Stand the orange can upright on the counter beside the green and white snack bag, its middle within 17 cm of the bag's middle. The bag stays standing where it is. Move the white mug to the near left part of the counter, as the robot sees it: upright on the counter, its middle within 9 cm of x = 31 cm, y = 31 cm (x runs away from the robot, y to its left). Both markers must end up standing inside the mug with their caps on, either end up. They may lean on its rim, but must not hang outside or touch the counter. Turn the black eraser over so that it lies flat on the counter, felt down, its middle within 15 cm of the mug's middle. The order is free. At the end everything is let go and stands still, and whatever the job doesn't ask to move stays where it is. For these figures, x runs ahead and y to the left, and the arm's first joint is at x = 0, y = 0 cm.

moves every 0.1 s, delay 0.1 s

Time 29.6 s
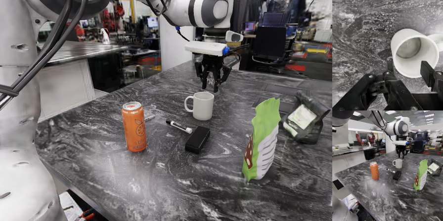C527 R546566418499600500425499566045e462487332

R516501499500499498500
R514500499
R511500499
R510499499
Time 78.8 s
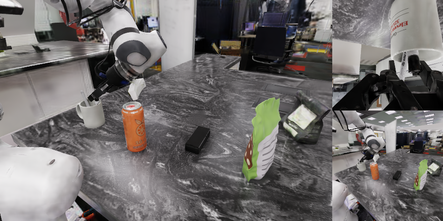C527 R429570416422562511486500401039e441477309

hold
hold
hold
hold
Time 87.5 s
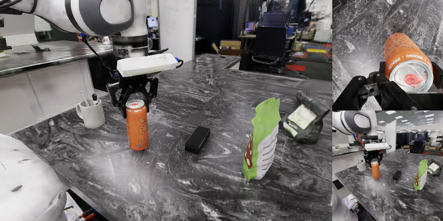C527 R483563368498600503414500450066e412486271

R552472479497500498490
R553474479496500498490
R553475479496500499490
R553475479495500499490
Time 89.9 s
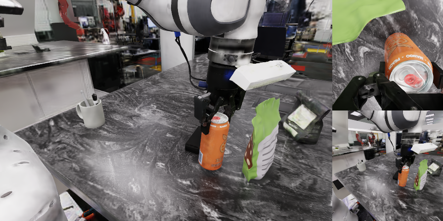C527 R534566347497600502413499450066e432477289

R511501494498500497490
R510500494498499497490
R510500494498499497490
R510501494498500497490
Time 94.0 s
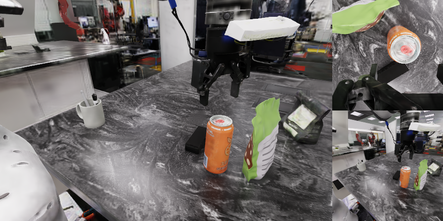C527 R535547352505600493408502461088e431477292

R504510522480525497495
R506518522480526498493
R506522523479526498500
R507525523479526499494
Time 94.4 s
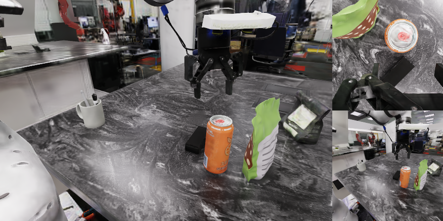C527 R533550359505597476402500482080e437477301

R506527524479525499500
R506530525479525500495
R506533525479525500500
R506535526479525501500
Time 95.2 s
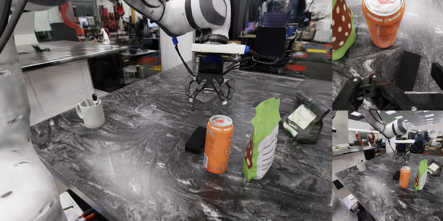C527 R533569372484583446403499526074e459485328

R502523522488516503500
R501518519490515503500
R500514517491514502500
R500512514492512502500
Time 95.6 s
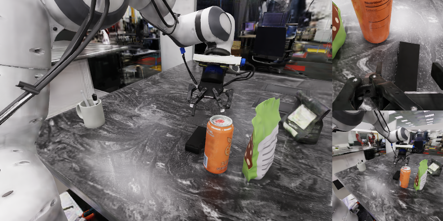C527 R533576377475577442407498537074e467492337

R500510512492510501500
R500510510493509501500
R500508508494508501500
R499508507494508501500
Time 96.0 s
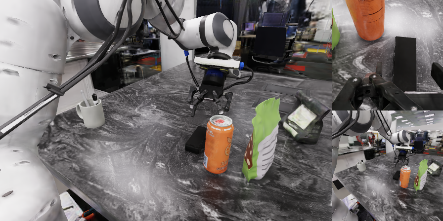C527 R533579380470574440410498543074e471497342

R499508507494508501500
R499508506494508501500
R499507505495507500500
R500505504495506500500
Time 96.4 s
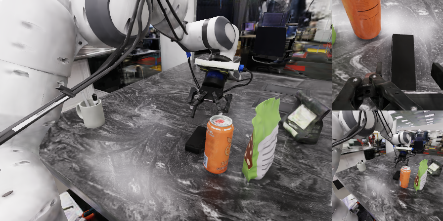C527 R533580381467572440411498546074e473499344

R499503503496505499500
R499502502496505499500
R498502501497505499500
R498502501497505499500
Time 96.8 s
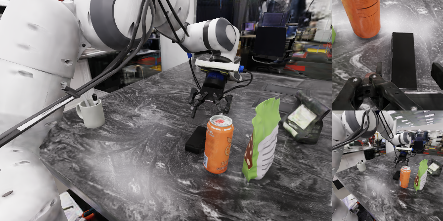C527 R533580381466572439412498548074e474501345

R499503501497503500500
R499502501497502500500
R499502501
hold
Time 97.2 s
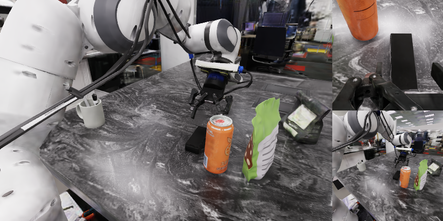C527 R533581381464570439413499550074e475502346

hold
hold
R500498499
hold
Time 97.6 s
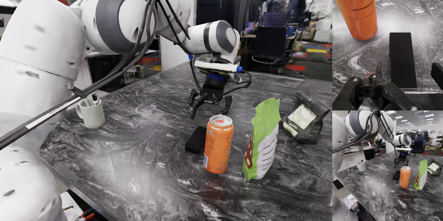C527 R533581382464570438413500550074e475503347

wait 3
R499511499
R499520499
R499524499501499500500
R500529500
R501528500
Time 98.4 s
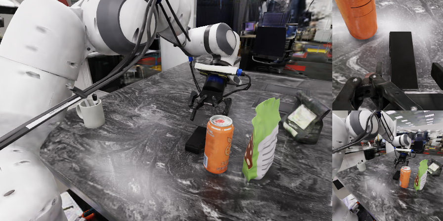C527 R533585381464569438413500550074e475503347

R501526501
R501522501
R501519501
R500518502
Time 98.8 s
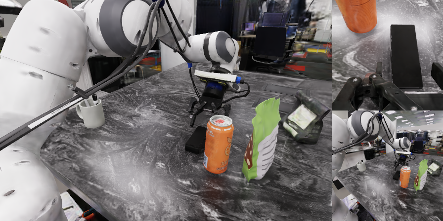C527 R533590381464569437413499549074e476504348

R500515502
R501516502
R501516502
R501514502
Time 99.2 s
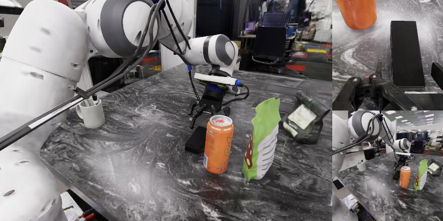C527 R533592381464569438413499549074e476504348

R501512502
R501510502
R501509502
R500508502502500498460
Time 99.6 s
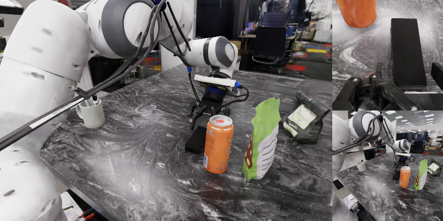C527 R533593381464569438413499549074e476505348

R500508502502500498460
R500507501501500499460
R499504500501500499460
R499501500501499500460
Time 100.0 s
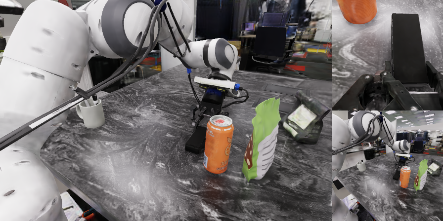C527 R533595381465570438413500550047e476505348

R499500500501499500460
R499500500500499500460
R499500500500499500460
hold
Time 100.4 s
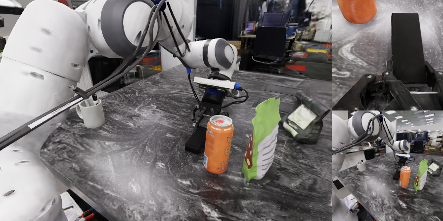C527 R533595381465571438413500549047e476504348

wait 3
R501500498
R501500498
R501500498
R501500498
R501500498
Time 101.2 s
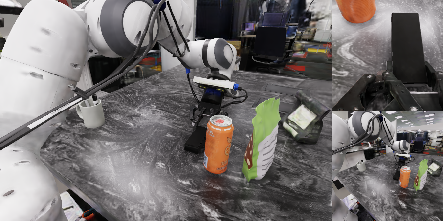C527 R532595382465571438413500549047e475503347

R501500498
R501500498
R501500498
R501500498
R501500498
hold
R496490503504498498490
R490479508509495495490
R483472514515491493490
R475466519520488491490
R470465520523485490490
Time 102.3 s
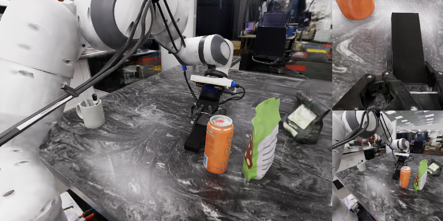C527 R531592385472578444410500545047e470497342

R466467518524484491490
R465471517524483492490
R465475516525483493490
R466478517525484494490
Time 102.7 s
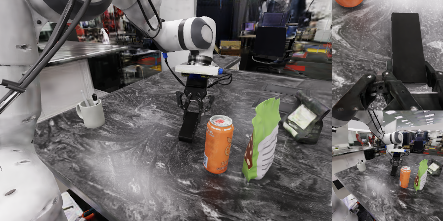C527 R522583393491592463404502529047e456484329

R465479518526484496490
R465480519527484497490
R465479521527484498490
R466479521528484499490
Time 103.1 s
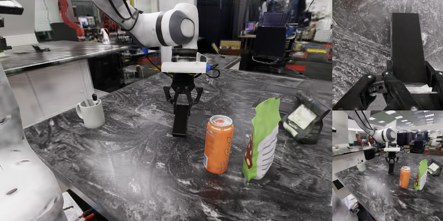C527 R514580399499599486401502515047e444478316

R466479522528484500490
R467480523528484500490
R468480523528484501490
R468480524528484501490
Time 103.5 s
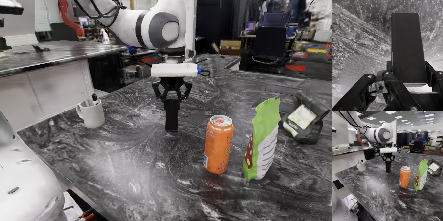C527 R506577404501600508400501503047e437477306

R469479524528483502490
R470479525528483503490
R471478525528483504490
R471477526528484505490
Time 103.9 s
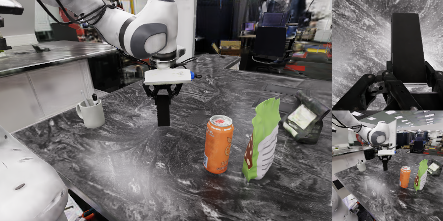C527 R497574410496595532401500488047e432477297

R472477527528484505490
R472480528528484506490
R473483527527484506490
R481485522521488504490
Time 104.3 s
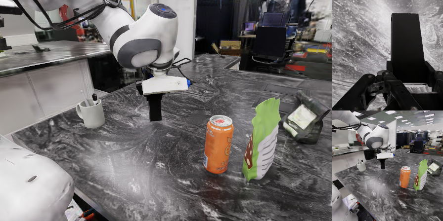C527 R488572416484584553403498474047e433477292

R486486520518490504490
R488485520516491503490
R491487519514493503490
R494491517512494502490
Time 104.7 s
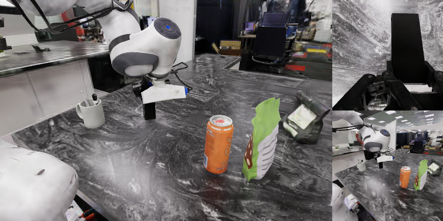C527 R483573419476575561406498466047e436477290

R498491515509496501490
R501493514507497501490
R503494515506498500490
R504492515506498500490
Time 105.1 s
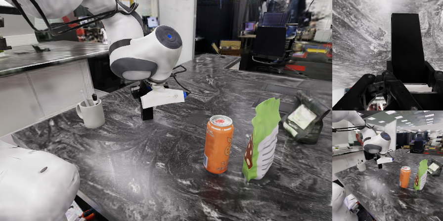C527 R482575419475573563407498465047e437477290

R504493515505498500490
R505493515505498500490
R505494514505499500490
R505495514505499500490
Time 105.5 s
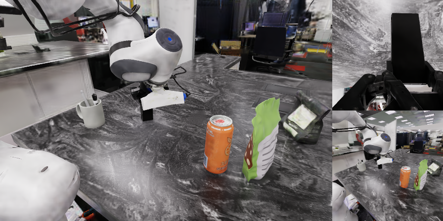C527 R482575419474573564407498465047e438477290

R505496514504498500490
R504497514504498499490
R504497514504498499490
R504497514504498499490
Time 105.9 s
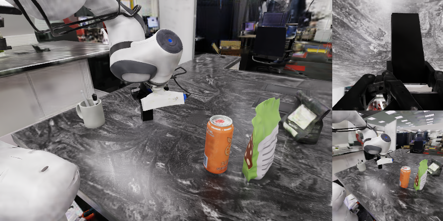C527 R482575419474572564407499464047e438477290

R505497513503499500490
R505497513503499500490
R505497513503499500490
R505497513503499499490
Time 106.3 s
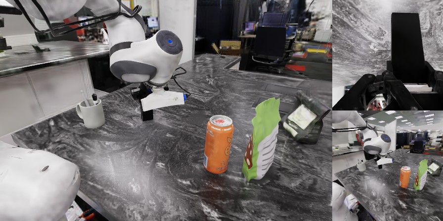C527 R482575419474572565407499464047e438477290

R505497512
R505497512
R505497511
R505497511
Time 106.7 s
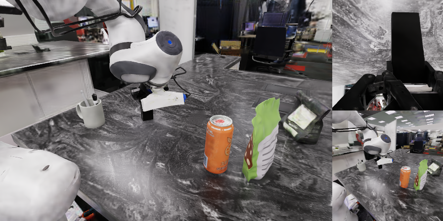C527 R481575420474571565407499464047e439477291

R505497510
R505497508
R504498505
R502498502
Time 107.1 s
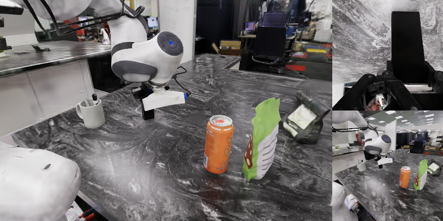C527 R483575422475571566407500464047e439477293

R500498500
R499498499
R499497498
R499497498
R498497498500499501534
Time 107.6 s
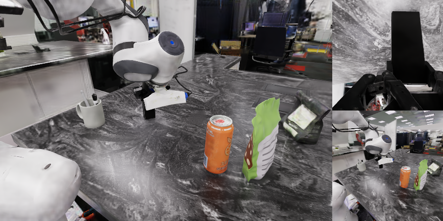C527 R483575423475571566407501464047e440477294

R498497498500499501534
R498497499500499501534
R498497499500499501527
R497497499500499501518
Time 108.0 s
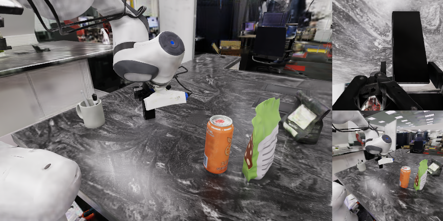C527 R483575423475571566407501464077e440477294

R497498499500499501508
R498498499
R499498498
R500498498
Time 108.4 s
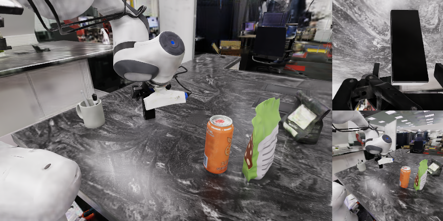C527 R483575423474570566407500463082e440477293

R500499498
hold
R501501498
R501502498
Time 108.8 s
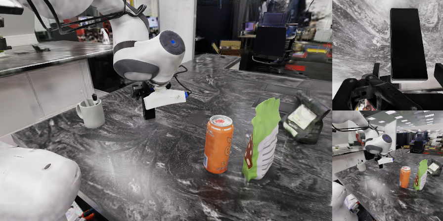C527 R483574423474570566407500463082e440477293

R501502498492501497500
R500502497484501494500
R499501499478501492500
R498499502476501491500
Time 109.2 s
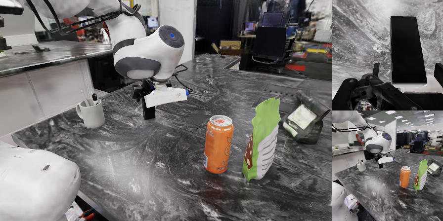C527 R483575420477579557408500462082e438477294

R499499503476502490500
R501501504475502490500
R502504505475502490500
R502505507474502491500
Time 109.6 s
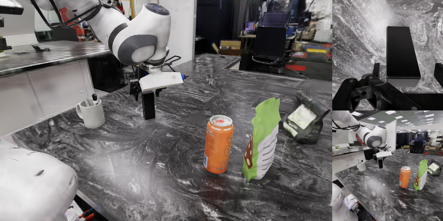C527 R483574418488594532408501461082e436477298

R502505508474502491500
R502505510474502491500
R502504511475502490500
R501504513475501490500
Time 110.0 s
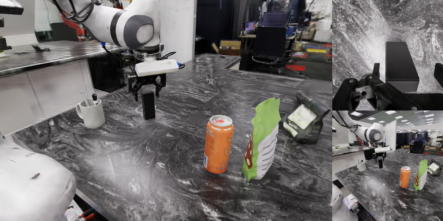C527 R484574416498600505407501462082e436477306

R499504513475501490500
R498504514475501491500
R497505515475501491500
R496505516475501491500
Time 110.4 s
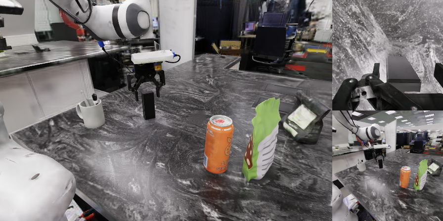C527 R485574414508598482407501463082e439478316

R494506518475500491500
R492506519475500491500
R491507519475500492500
R490507519475500492500
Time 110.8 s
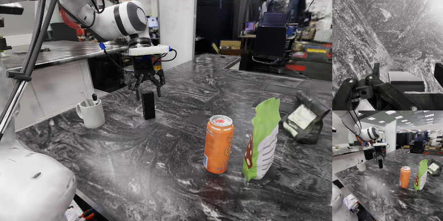C527 R486573412519587454407501464082e443483332

R490508519475500492500
R489509520475499491500
R488510521483499494500
R487511522491499498500
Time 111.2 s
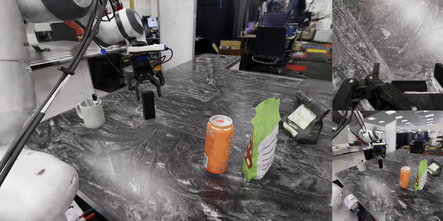C527 R487573412526572436407501464082e445488343

R487510519497499500500
R488507516
R487506514501499501460
R487507513501499502460
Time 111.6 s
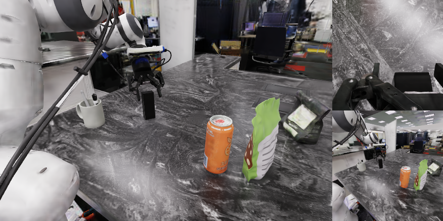C527 R487573414526570434407501464079e446492349

R487508511500499502460
R489508508500499502460
R493507504500500501460
R496504501500501501460
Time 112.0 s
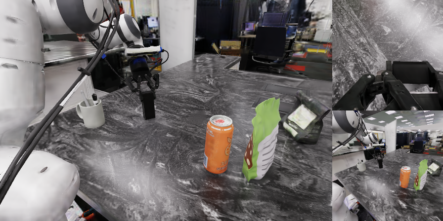C527 R484574417527570434407501462047e446493350

R497504500501501501460
R497504500501501501460
R497504500501501502460
R497504500
